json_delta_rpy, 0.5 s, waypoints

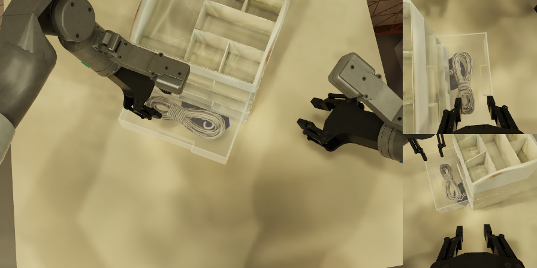R 369 -166 287, 52 48 -71, 68 -73 0, 33. L 464 61 200, -27 -42 -87, -84 54 1, 41. Camera 182 45 1048, 24 -5 -97, -19 -98 0

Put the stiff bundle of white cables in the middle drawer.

{"done": true}
